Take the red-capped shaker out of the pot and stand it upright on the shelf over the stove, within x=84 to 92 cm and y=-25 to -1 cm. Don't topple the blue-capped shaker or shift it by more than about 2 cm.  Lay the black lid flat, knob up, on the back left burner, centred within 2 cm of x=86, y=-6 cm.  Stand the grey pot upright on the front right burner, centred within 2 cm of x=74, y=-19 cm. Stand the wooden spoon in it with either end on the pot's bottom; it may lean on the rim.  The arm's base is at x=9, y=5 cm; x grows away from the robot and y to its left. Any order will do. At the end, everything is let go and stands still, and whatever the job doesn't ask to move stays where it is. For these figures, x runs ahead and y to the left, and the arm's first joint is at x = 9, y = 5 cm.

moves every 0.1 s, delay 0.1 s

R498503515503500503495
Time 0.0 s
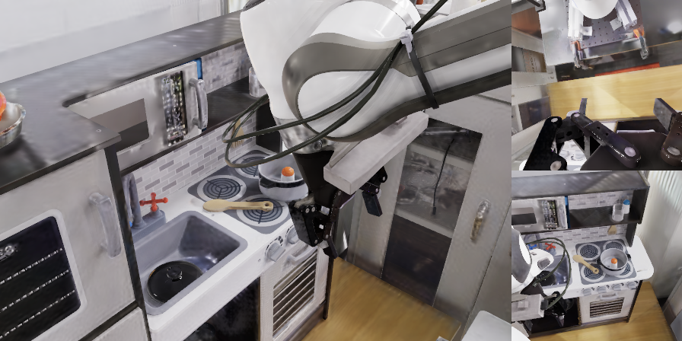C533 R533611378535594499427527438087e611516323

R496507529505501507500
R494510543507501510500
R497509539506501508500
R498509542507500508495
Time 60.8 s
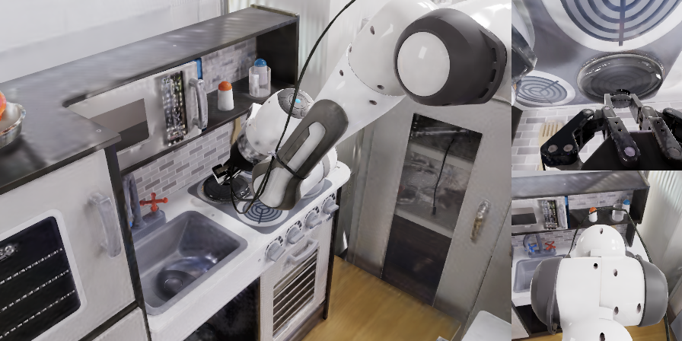C533 R479658488458577548424500435030e564547390

R499502500
hold
hold
hold
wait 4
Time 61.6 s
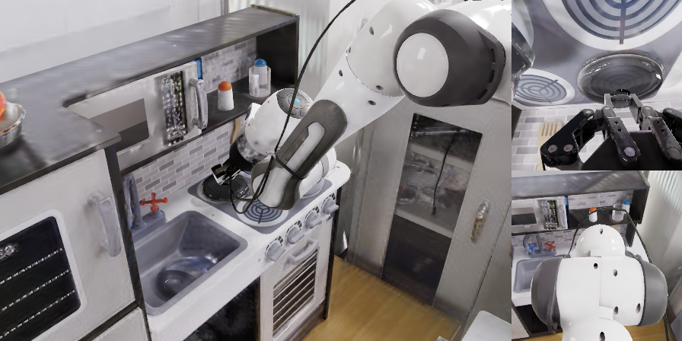C533 R479658489458577548424500435030e564548390

R500501500500499500526
R500501500500500500526
R500501500500500500526
R500500500500500501518
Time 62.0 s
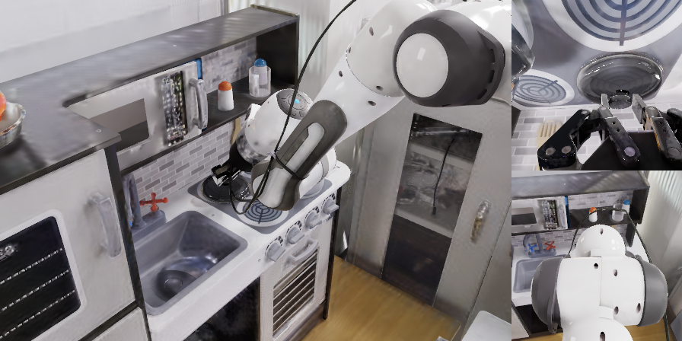C533 R479659488458577548425500434042e564548390

R500497501501500501508
R500496501
R500496502
R500497501
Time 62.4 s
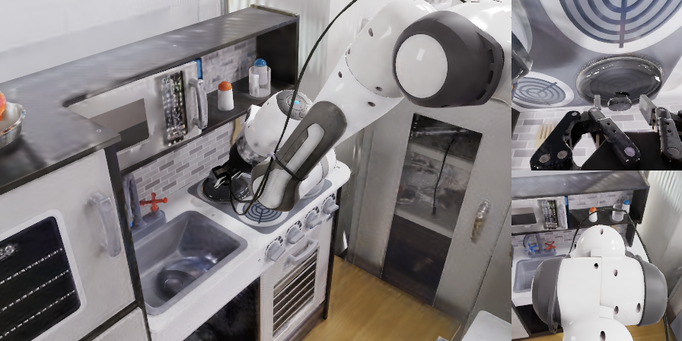C533 R479660488458577548425500434056e564548391

R501497501
R501498500
hold
hold
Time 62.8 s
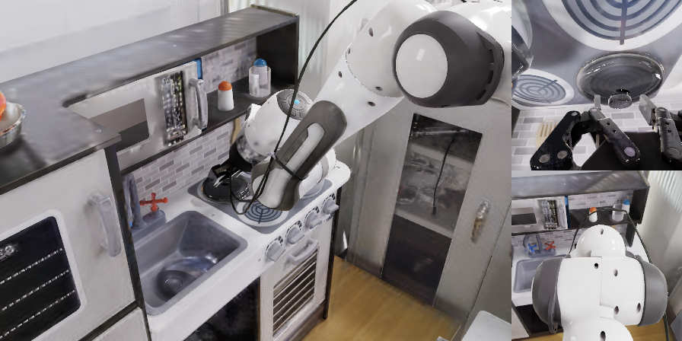C533 R478659489458577548425500434056e564548391

R508489491
R515479484
R528469471499500499514
R539461460499500499514
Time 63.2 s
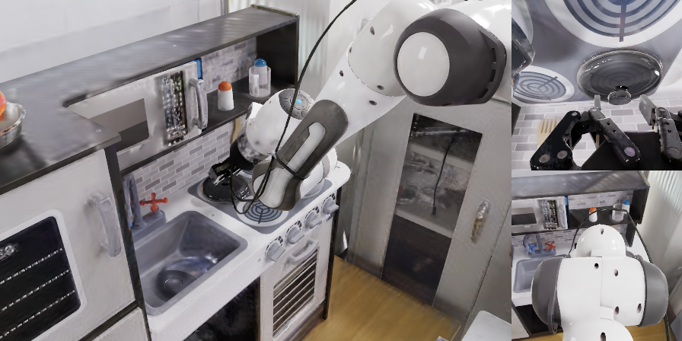C533 R479657488457576549425500434057e565546389

R540463457499500498528
R536470459498500498518
R530479464498500498517
R524486470498500499508
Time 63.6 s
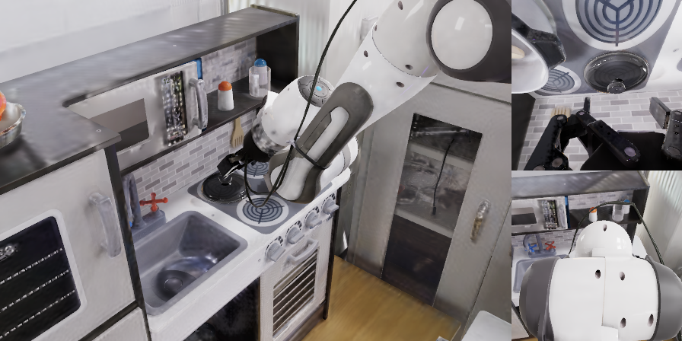C533 R487647481457576550424500435083e570537383

R520490476
R516492480
R514492483
R512492484
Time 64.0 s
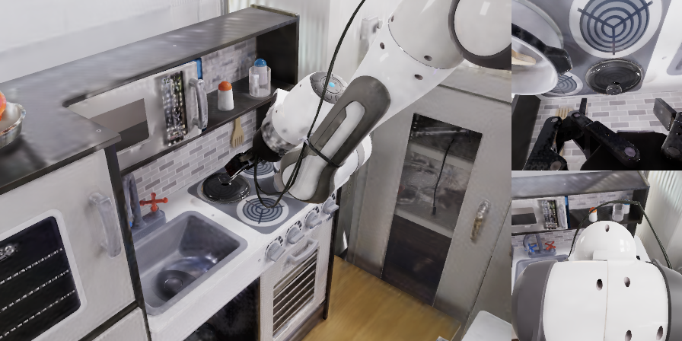C533 R491645476458576549424500435087e574532379

R512492484
R511492485
R509493487
R508494489
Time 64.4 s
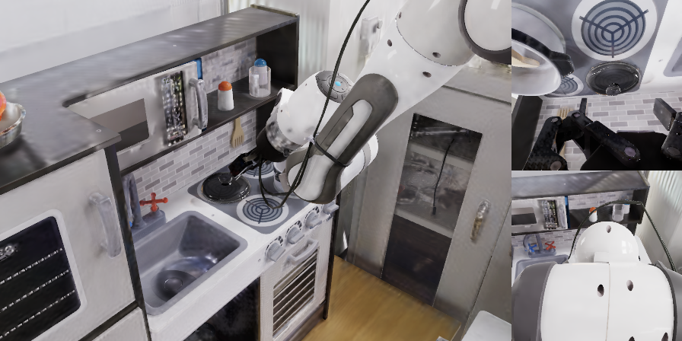C533 R493644474458576549424500435087e575530377

R506495491
R505496492
R505497492
R504497492
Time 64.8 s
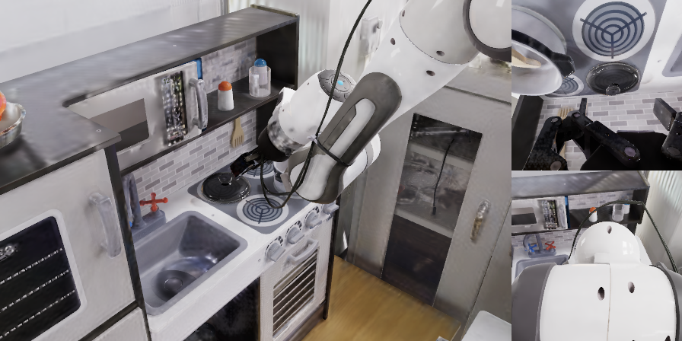C533 R494643473458576549424500435087e576530377

R504497493
R503497495
R502498497
hold
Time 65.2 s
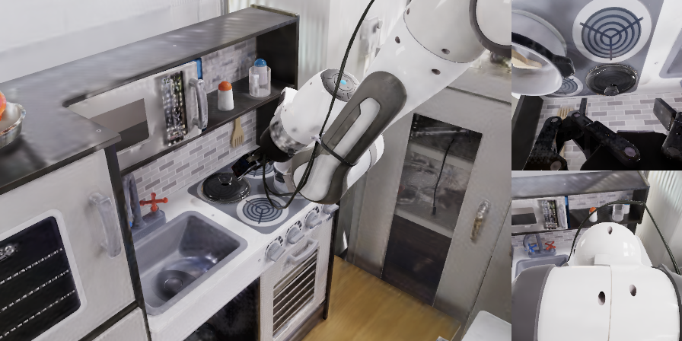C533 R495642472458577548425500434087e577529375

hold
hold
R499501501
R499501501
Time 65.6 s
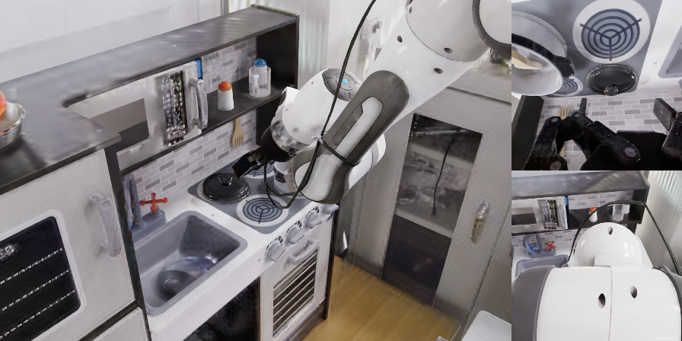C533 R495642471458577548425500434087e577528375

R499501502
R499501502
R499501502
R499501502
R499501501
R499501501
R499501501
R499501501
R499501502
R498500502
R498500502
R498500502
R499501501
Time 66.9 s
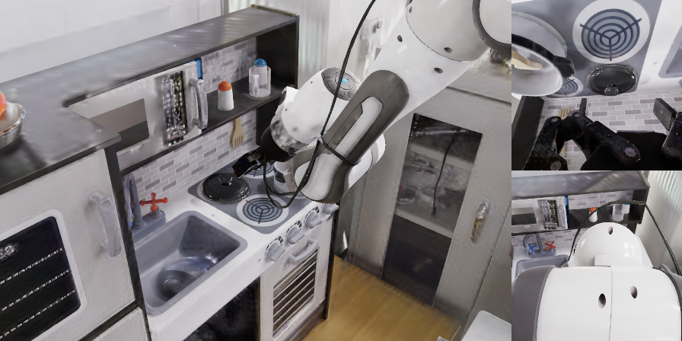C533 R495642471458577548424500435087e577528375

hold
hold
hold
hold
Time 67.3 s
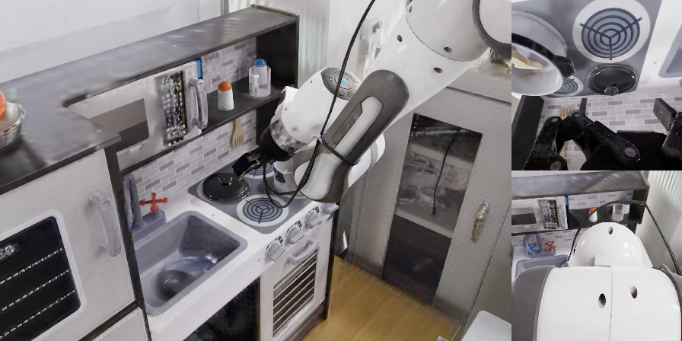C533 R495642471458577548424500435087e577528375

done
